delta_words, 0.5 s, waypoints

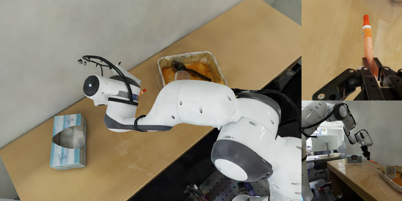R -83 870 455, 30 90 33, 77 -2 -64, 15. Camera 974, 1 89 46, 100 -1 0

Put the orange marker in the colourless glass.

R right 133 up 89 away 61 tipnear 28 ccw 1 tipleft 24 close 15
